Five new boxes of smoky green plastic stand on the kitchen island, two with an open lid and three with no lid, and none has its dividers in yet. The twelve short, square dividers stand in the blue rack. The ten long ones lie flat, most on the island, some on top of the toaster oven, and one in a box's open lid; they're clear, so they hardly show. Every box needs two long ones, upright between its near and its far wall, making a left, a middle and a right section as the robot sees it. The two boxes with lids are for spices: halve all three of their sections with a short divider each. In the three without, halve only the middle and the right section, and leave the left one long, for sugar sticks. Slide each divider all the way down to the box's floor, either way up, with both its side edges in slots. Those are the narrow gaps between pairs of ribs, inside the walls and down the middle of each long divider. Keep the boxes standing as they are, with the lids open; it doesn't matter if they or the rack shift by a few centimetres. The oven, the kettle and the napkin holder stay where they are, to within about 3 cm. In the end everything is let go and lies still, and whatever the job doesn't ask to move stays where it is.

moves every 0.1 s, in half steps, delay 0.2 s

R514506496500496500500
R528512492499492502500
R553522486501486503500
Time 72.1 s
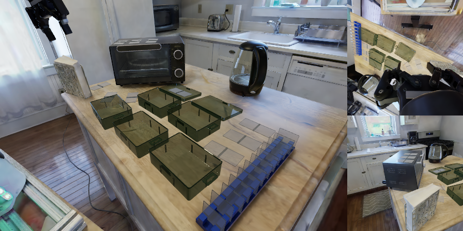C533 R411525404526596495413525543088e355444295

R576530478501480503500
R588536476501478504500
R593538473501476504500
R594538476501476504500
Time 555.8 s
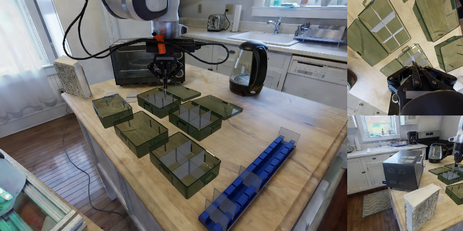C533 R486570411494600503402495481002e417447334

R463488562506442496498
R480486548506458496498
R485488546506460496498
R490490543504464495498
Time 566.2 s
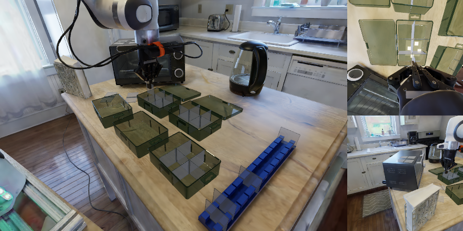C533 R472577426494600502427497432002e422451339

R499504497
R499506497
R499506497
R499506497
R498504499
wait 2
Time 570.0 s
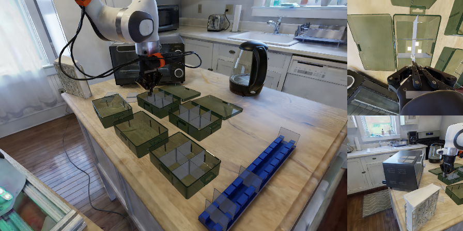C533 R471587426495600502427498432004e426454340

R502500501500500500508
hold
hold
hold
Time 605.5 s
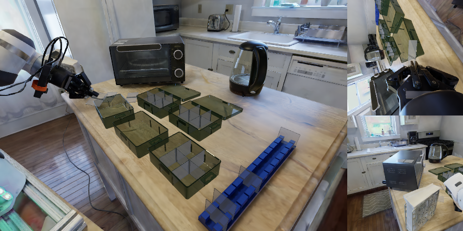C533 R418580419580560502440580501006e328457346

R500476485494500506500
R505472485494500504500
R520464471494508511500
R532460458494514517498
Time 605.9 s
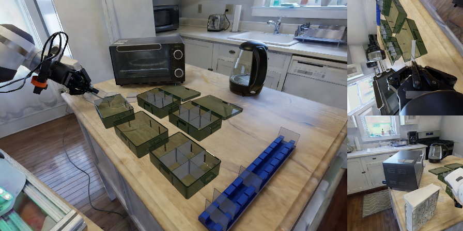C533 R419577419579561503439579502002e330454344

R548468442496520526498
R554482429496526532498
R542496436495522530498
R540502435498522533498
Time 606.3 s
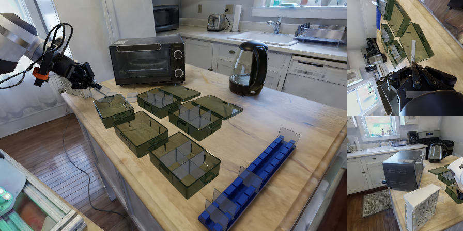C533 R427570414574567497434574509002e337449340

R540500435500524534498
R531498449502520528498
R536498448503520530498
R541498446507522532498
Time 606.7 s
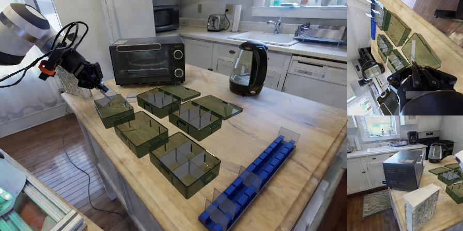C533 R436570404563577489425564519002e347443338

R534496454506518527498
R539496452508520528498
R541496452512520529498
R533496462510516526498
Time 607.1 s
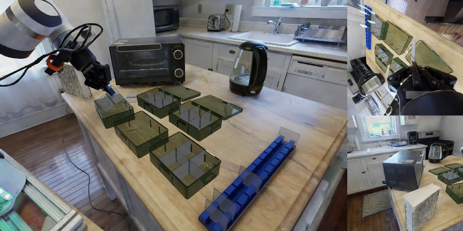C533 R444570396551585484421553531002e355440336

R539496458512518527498e545486477
R543498457514520528498
R536496467514516523498
R540496467517518526498
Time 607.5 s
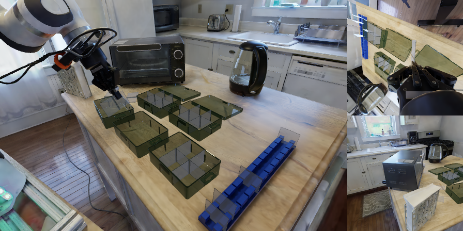C533 R452570387539591484420542543002e361438334

R546494467519520527498
R541492477518516523498
R548492474519516525498
R552494468521518526498
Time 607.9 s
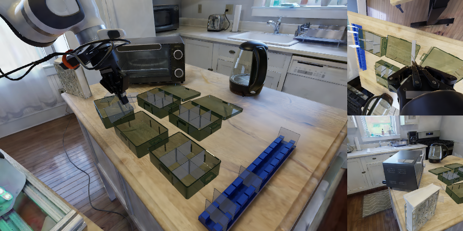C533 R459570379527595487423529556002e368437332

R546492475518516523498
R547496471518516523498
R544496474518516523498
R543496476519514521498
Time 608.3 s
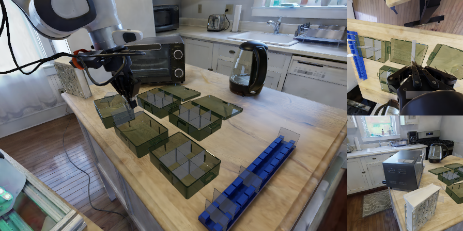C533 R467570373517598493427517566002e375436330

R534494486513510517498
R528496490512506514498
R522498497513504513498
R520498498513504513498
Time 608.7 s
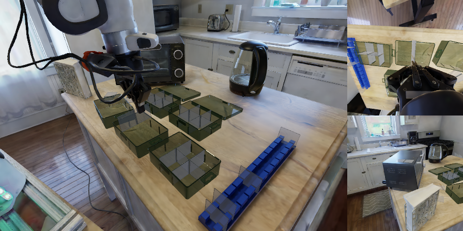C533 R473571367510600498433508573002e381436329

R517496499511504510498
R516496501510502509498
R514494502510502509498
R514494502510500509498
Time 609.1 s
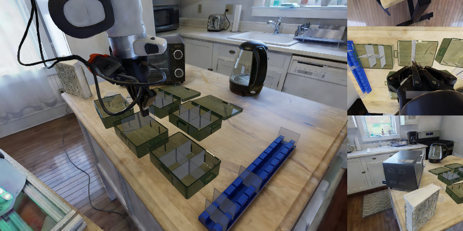C533 R475573365506600502436503577002e385436329

R514492502510500509498
R511490506508500507498
R506490508506498506498
R503488511507496504498
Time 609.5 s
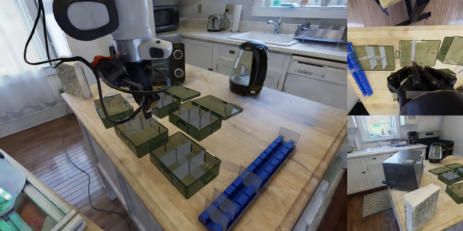C533 R477574363504600504438500578002e387437329

R500486513507496504498
R500486513505496504498
R500486513505494504498
R501486511503496503498
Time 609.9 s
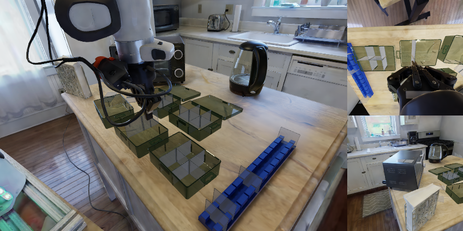C533 R478574363504600505438498579002e388437329

R499490508
R498494508
R496498505
R495498503
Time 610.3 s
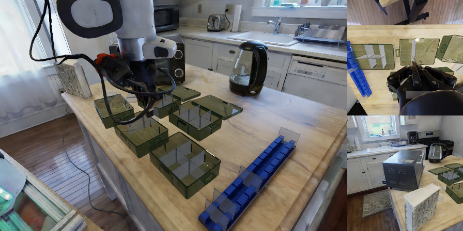C533 R478572364502600506437496578002e388437329

hold
hold
hold
hold
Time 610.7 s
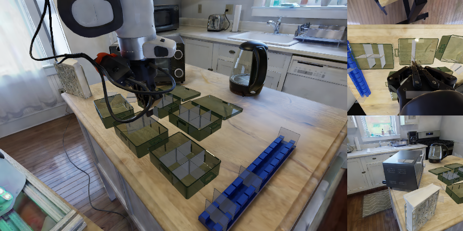C533 R478572365502600506437496577002e388437329

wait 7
R497502497
R497504501
R499506504
R501504504
R503504505
R503504505
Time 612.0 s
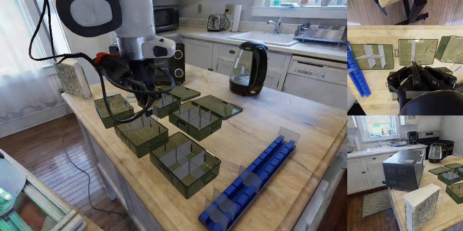C533 R477572365502600506437496577002e387437329

R503504505
R503504505
R503504505
R503504503
R503504503
R503504503
R503504503
R503504503
R504504501
R504504501
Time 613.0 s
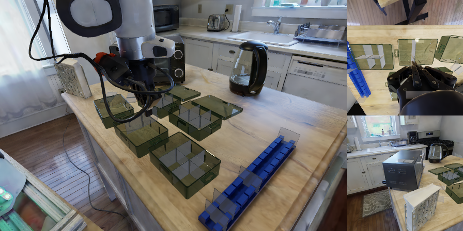C533 R477572365502600506437496578002e387437329

R504502501
hold
hold
hold
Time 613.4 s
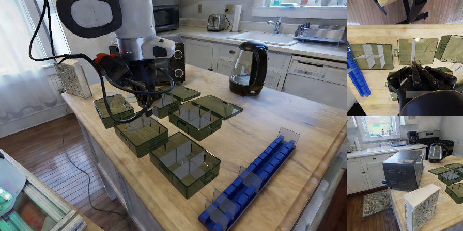C533 R477573365502600506437496578002e388437329

R503502499
R503504499
R503504499
R503504499
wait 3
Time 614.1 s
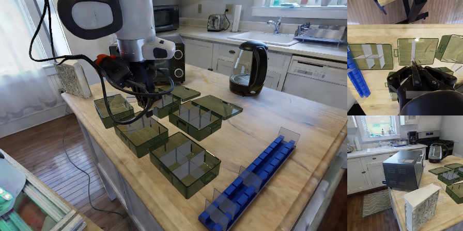C533 R477573366502600507437496578002e388437329

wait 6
R503502499
R503504499
hold
hold
hold
hold
hold
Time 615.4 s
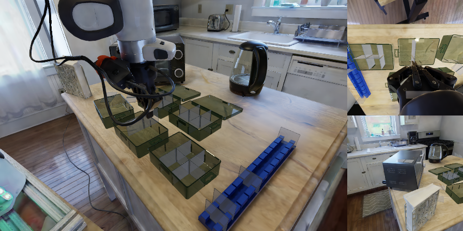C533 R478574365502600506437496578002e389437329

R500502500502500501498
R498504499
R498508499
R497510501
R497512501
R496512499
R496512499
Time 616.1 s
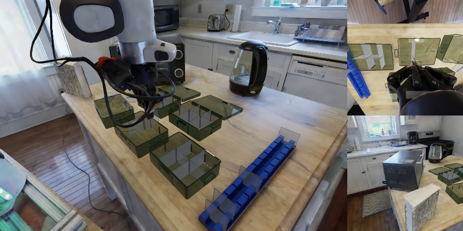C533 R478575365502600506437496578002e390437329

R496512499
R496510499
R494506498
R494504498
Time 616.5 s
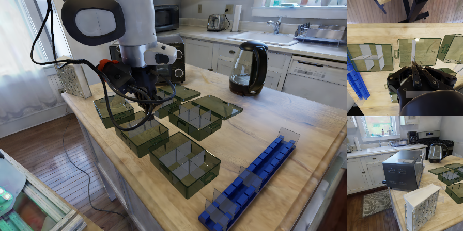C533 R478576365502600507437496578002e392437330

R494502498
R494500498
R494500498
R494500498
R494500498
R494500498
R496500499
hold
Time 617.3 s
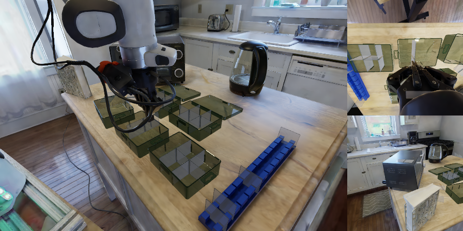C533 R478577365502600507437496578002e392437330

hold
hold
hold
R500500500500498500498
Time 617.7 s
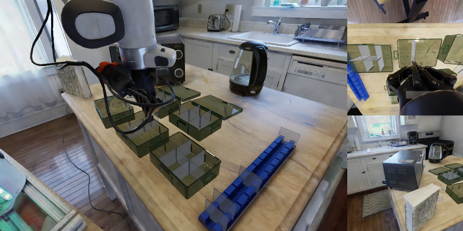C533 R478577365502600507437496578002e392437330

R501502503
hold
hold
hold
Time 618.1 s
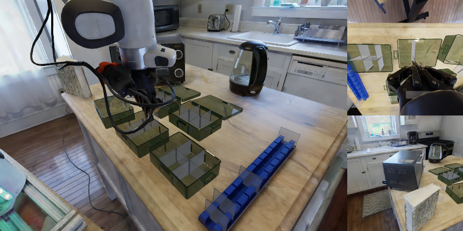C533 R478577365502600507437496577002e392437330

hold
R501504503
R501508503
R501508503
R501508503
R499506502
R501506503
R501504503
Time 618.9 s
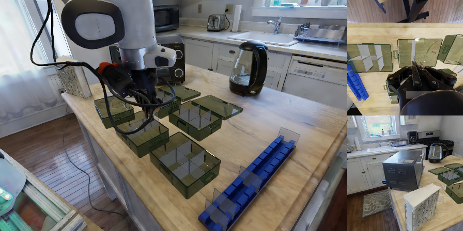C533 R478578365502600507437496577002e392437330

hold
hold
hold
hold
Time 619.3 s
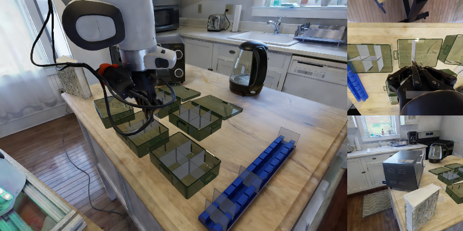C533 R478578365502600507437495577002e393438330

R502500501500498500498
R502504501
R502504501
R502506501
R502506501
R503506499
R503506499
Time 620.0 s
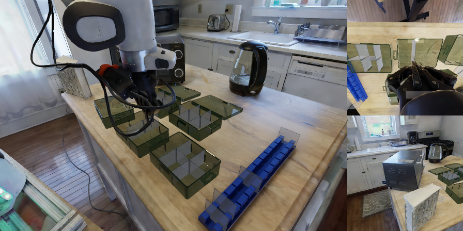C533 R478579366502600507436495577002e394438330

R503506499
R503506499
R503506499
R501506498
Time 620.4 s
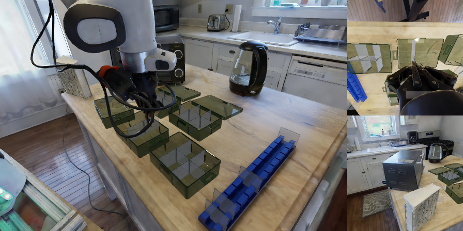C533 R478580366502600507436495577002e394438330

R501506498
R501506498
R501504498
hold
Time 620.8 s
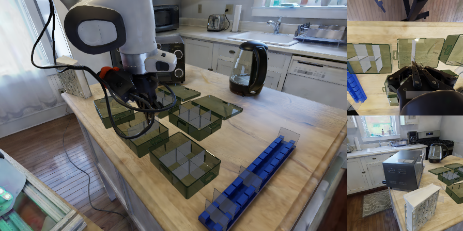C533 R478580366502600507436495577002e395438330

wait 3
R501504498
R501508498
R501514498
R501518498
